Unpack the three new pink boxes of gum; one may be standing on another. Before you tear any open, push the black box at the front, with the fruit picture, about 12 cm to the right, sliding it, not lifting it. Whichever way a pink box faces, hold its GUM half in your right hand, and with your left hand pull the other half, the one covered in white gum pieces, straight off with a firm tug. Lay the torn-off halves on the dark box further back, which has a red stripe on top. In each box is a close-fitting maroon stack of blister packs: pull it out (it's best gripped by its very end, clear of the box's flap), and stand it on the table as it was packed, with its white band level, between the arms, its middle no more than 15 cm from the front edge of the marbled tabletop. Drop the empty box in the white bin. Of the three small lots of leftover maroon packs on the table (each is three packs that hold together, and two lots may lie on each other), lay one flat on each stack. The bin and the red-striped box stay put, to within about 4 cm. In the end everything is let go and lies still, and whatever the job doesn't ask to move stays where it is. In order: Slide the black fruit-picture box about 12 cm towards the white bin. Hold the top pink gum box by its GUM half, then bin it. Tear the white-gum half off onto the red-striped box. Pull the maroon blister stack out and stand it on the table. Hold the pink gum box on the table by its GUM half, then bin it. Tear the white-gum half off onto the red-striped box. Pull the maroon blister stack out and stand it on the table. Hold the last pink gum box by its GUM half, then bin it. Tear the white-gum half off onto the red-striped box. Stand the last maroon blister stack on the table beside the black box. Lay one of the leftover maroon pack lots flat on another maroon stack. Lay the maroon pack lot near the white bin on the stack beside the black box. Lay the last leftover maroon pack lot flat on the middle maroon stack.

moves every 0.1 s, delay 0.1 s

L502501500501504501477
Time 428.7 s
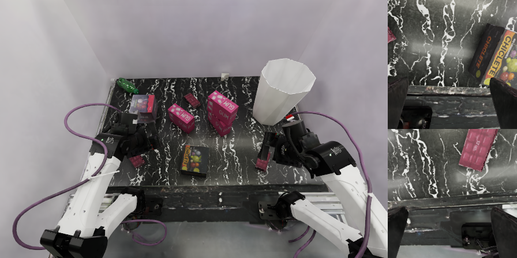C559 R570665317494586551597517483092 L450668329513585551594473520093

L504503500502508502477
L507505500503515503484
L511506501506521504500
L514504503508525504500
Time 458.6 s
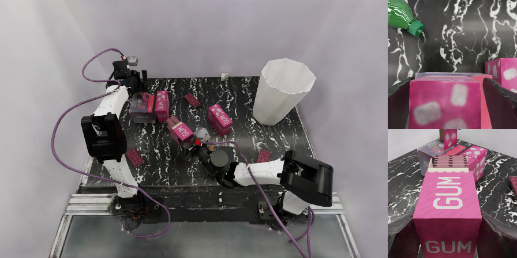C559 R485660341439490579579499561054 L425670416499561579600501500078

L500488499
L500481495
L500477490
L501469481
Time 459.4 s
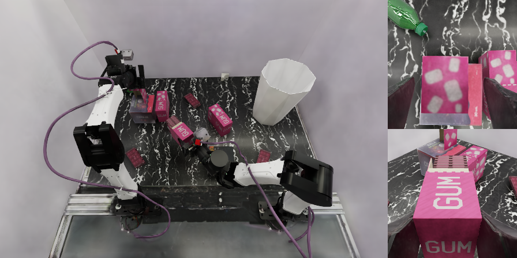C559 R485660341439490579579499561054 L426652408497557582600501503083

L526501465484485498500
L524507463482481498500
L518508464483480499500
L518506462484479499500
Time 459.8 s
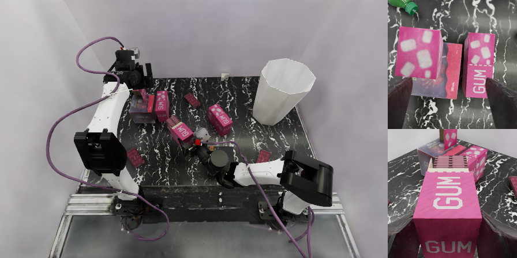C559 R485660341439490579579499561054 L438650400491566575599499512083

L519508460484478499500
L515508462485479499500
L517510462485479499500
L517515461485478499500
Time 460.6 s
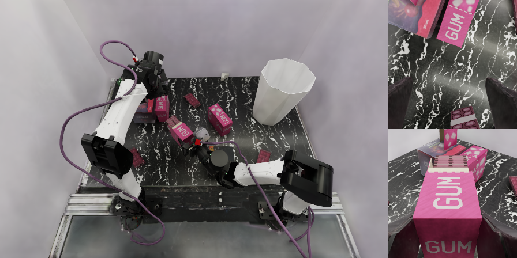C559 R485660341439490579579499561054 L454650381480579558592496538083

L518533466484480500500
L517535467484480501500
L513533469485482502500
L509535472487486504500
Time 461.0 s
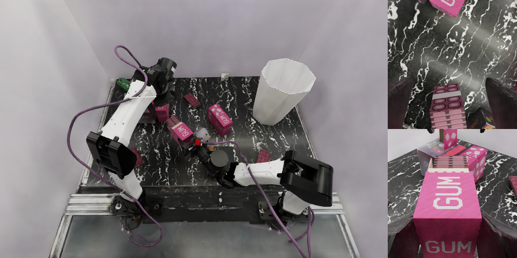C559 R485660341439490579579499561054 L464655371478586547584493553083

L503537476488489505500
L499535479489491507500
L498527483492494507500
L498520487495495506500
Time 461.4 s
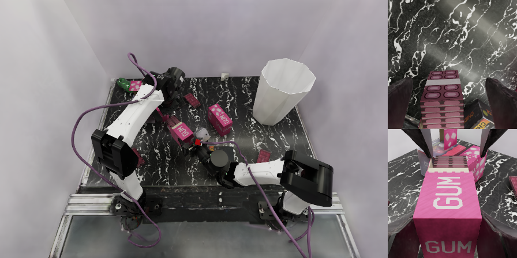C559 R485660341439490579579499561054 L467662366476589539581496559083

L496519488495496507500
L494513491497497506500
L494510493498497506500
L494509493498498506500
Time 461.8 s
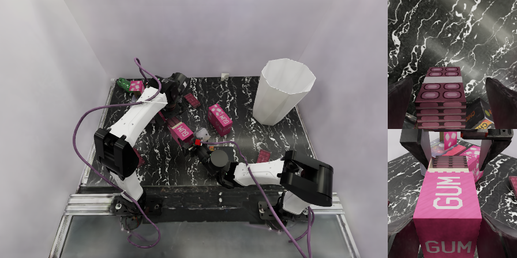C559 R485660341439490579579499561054 L469666364475590536580498560083

L495510492498498507500
L495512491498498507500
L494511492498498507500
L492508493498498507500
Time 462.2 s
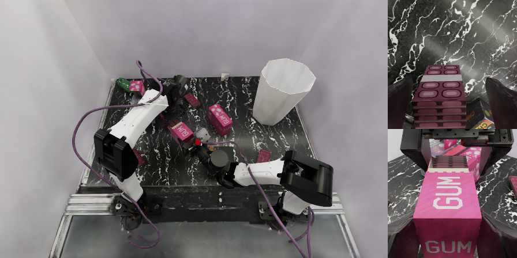C559 R485660341439490579579499561054 L470668362475590536580498560083

L491505496498498507500
L491505496498498507500
L490505495497498507500
L490505495497498507500
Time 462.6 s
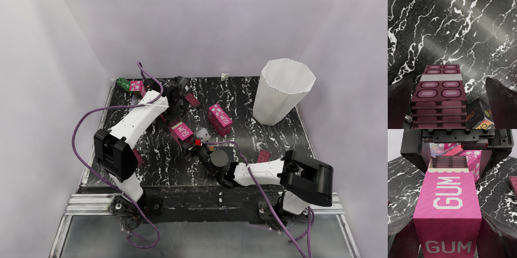C559 R485660341439490579579499561054 L470668362475589537579497561083

L491505495497499507500
L493506494496499506500
L495506495496500504500
L497506497497500502500
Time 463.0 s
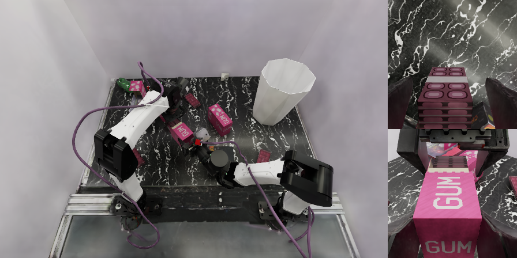C559 R485660341439490579579499561054 L468668361470588536579501562083

L499505499
L500505500
L500505500
L500504501
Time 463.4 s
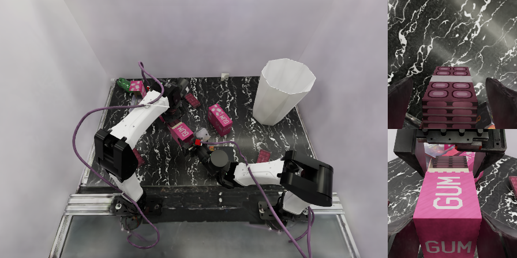C559 R485660341439490579579499561054 L468668361470589535579502562084

L500503501
hold
hold
hold
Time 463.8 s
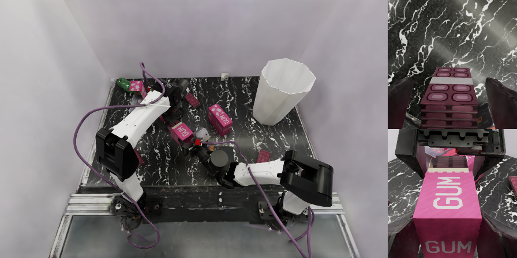C559 R485660341439490579579499561054 L468669361469589534579503562084

hold
L501499500500500500460
L502499500500500500460
L501499501500500500460
L500499500500500500460
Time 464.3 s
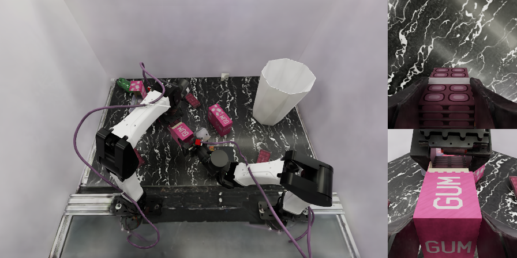C559 R485660341439490579579499561054 L468669361469589535579503561048

L500499500500500500460
L501499500500500500460
R501500498 L499499502
R503500496 L498499504
R506500493 L496500506
R508500490 L494499509
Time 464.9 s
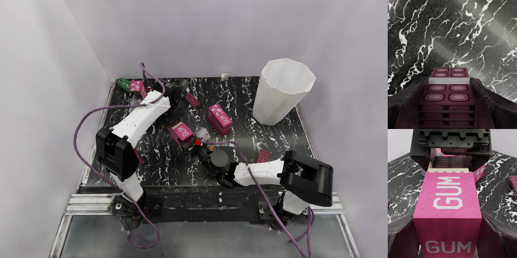C559 R486661340439490579579499561054 L468670361470589534579503561048

R510498486 L490498513
R511497483 L485496517
R512496480 L479495522504500503490
R513496480 L473493528506499505490
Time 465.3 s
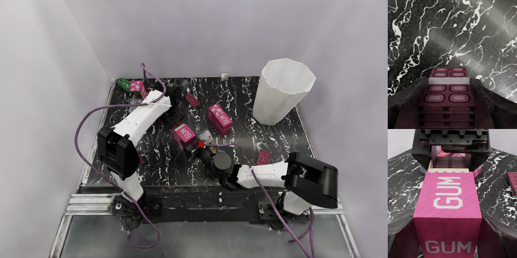C559 R489661337439490579579500561054 L470671360475592529580502560048

R515497479 L469493533507498506490
R516499479 L468492537508498507490
R517501479 L469492538509499507490
R517504478 L469491539509499507490
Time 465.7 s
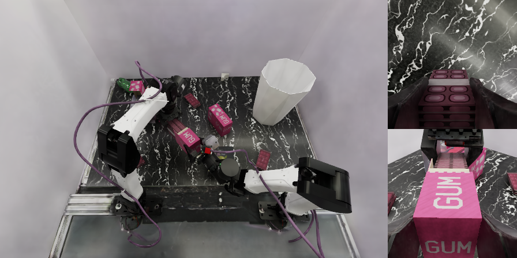C559 R493658331439487578579501562054 L465672364475593527579504561048

R517507480499501496490 L472489537510500506490
R516513484499501495490 L479488533509501504490
R520525499497502490490 L491486522508502501490
R523534511496502486490 L497484515507503500490
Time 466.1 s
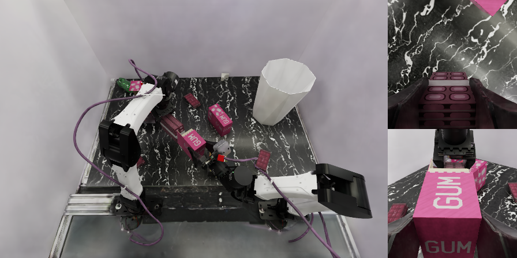C559 R498649324440478577578507563054 L457674372468590529577507563048

R527530521495502485490 L503486506507506499490
R530525527495501484490 L506488498506508500490
R526526524494499483490 L508491494506510500490
R521527520492498482490 L511492484506513500490
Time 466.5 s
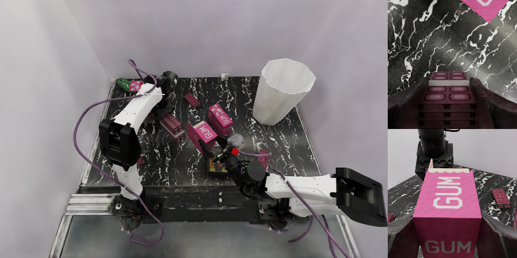C559 R508642331445474580581507558054 L457676372468590529579508561048

R517530518490497481490 L515488478508516499490
R515530518489498480490 L517485475510518498490
R515524520488498482490 L518485475511520498490
R514518521488498483490 L518488477511520498490
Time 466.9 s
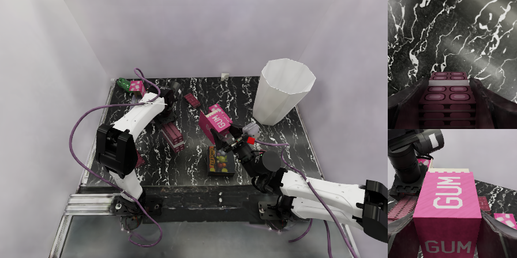C559 R519636337447473581583504556054 L460679363471590532586511550048

R514515522487498484490 L519492478510520498490
R506525516487497485490 L515490488509515497490
R505527516486497485490 L516491488509516497490
R506528518485497486490 L517492486509516497490
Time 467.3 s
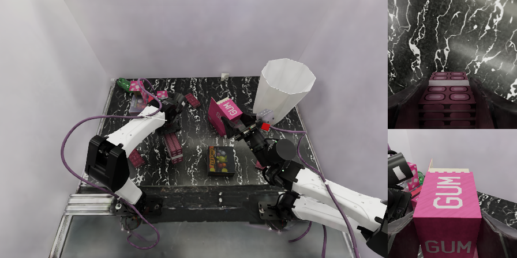C559 R527626342449472581584502553054 L464681354476589538593510535048

R514520523485499487490 L519496478509519497490
R510520518486499489490 L517492483508516497490
R509518517486498490490 L516492486509515496490
R509520519484498490490 L517492487509515496490
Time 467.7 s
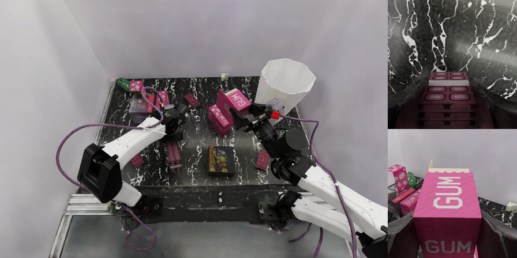C559 R534619347450473582586500552054 L468684346482588543598511519048

R515517525484499490490 L518497481508517496490
R510521521484499491490 L516494485507514497490
R508522521483498491490 L513496492507511496490
R508524523482497491490 L512499498507508495490
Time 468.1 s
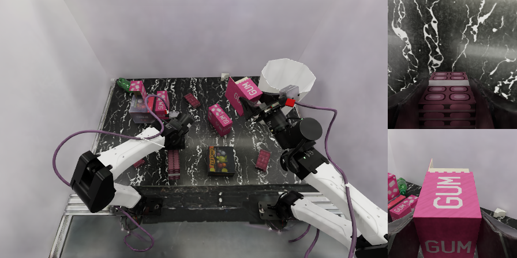C559 R541611351452473583587498549054 L470686340487588547599511507048

R516519529482499492490 L512505497507508495490
R511524525482499493490 L511501498507507496490
R510527525481498494490 L510498503507506495490
R511529528480498495490 L509496507507504495490
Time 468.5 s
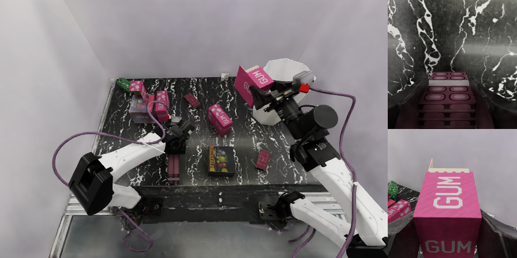C559 R548603355453473584588495547054 L471691337489588547599511502048

R520524534480500495490 L508498508507503495490
R515528530481500496490 L507496507506503495490
R516531529481499497490 L507498506506502495490
R518535531481499498490 L507499507506502495490
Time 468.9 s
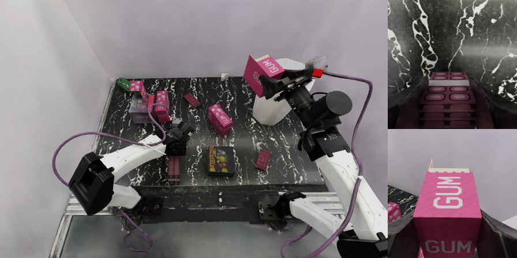C559 R556598361455474586589493545054 L472694337490587548599510501048

R528534538480500499490 L507502506506502496490
R520535533481500500490 L507499506505502496490
R520538532481499500490 L507495507505502496490
R522541533482499501490 L508493507505502496490
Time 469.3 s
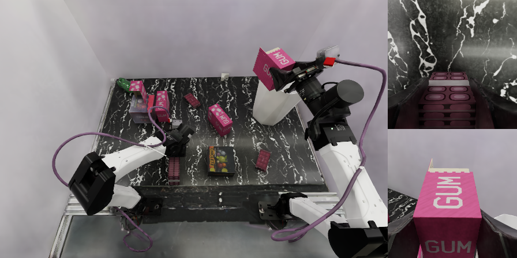C559 R565597368458476588591493541054 L471696337491587549600510501048

R530540538482500501490 L507493507505502496490
R526539534483501502490 L506493506505502497490
R524538533484500503490 L506493505504502497490
R525535532486500504490 L505493505504502497490
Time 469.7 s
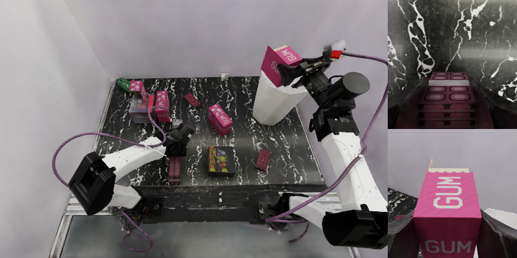C559 R574600375460480589592493540054 L472696338492586550600509501048

R534534536487501504490 L504494504503502498490
R528535532486501504490 L503494502503501498490
R527537532486501504490 L502496501
R528535532486501505490 L501498500
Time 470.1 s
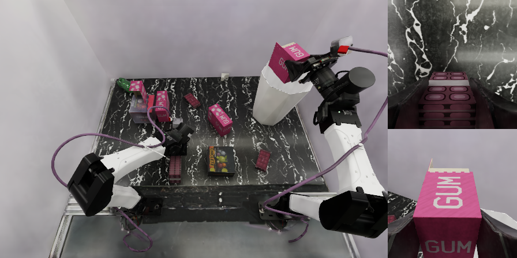C559 R583602381462481591593493537054 L473694339495585553600507500048

R536533536487502505490
R531535532486502505490
R529538532486501506490
R526538529486500506490
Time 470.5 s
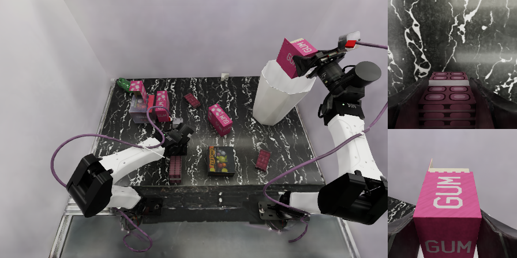C559 R592603387465481592594492534054 L473694339495585553600506500048

R528535529487501506490
R528536528486502506490
R522537525486501507490
R518536522486500507490
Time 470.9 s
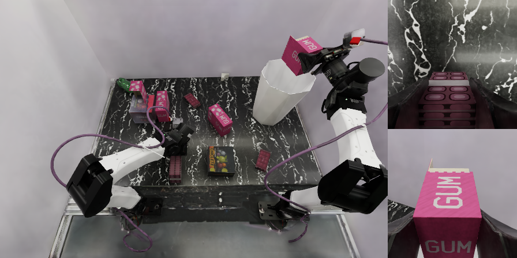C559 R598603392467480592594492532054 L473694339495585553600506500048

R517536520486500507490
R517537520486501507490
R516537519486501507490
R516538519486501507490
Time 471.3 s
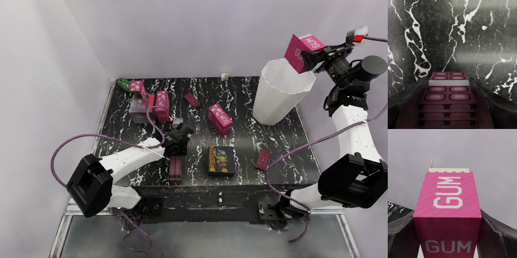C559 R601603394467480592594491532054 L473694339495585553600506500048

R516538519485501507490
R517538519485501508490
R514538518485501508490
R512540516485501508490
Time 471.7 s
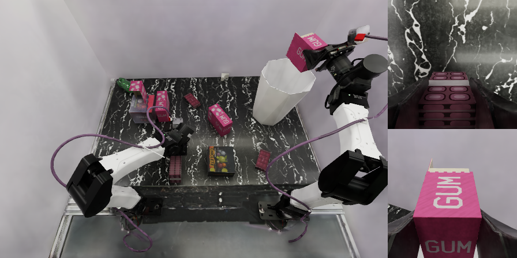C559 R603602396468479592595491531054 L473694339495585553600506500048

R510540515485500508490
R509539514485500508490
R509539514485500508490
R510539514485500508490
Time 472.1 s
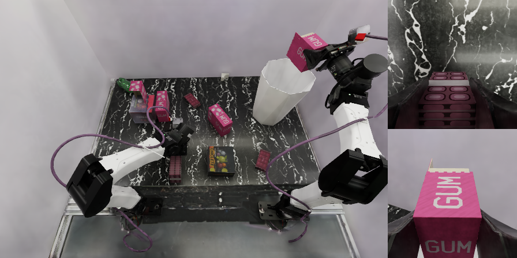C559 R603603396468480592595491531054 L473694339495585553600506500048

R509538513486501507490
R506531508488501506490
R501519503491500504490
R499510499494500503490
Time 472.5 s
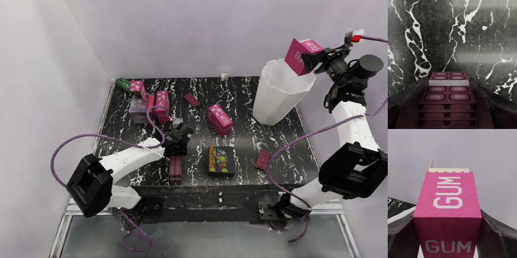C559 R606611399469487594595499531054 L473694339495585553600506500048

R500506499496500501490
R500502499
hold
R500496499
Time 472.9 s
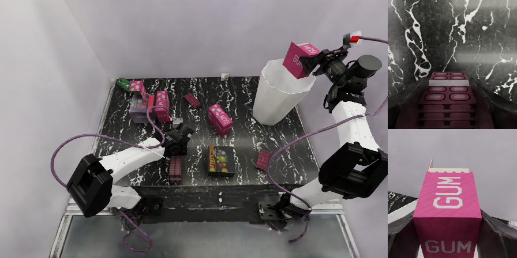C559 R606614399469491595595503531054 L473694339495585553600506500048

R499495499
R499495499
R500496499
R500496499
R500497499
R500497499
R499497499
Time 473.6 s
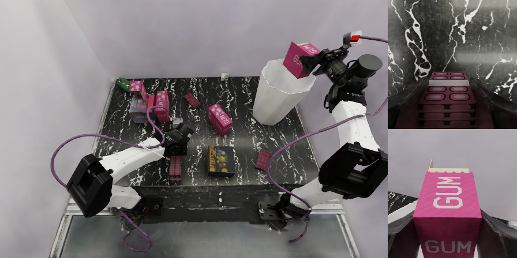C559 R606613399469490595595502531054 L473694339495585553600506500048

R499498499
R499498499 L500502500
R499498499 L500504501500500499490
R499498499 L500506501501501498490
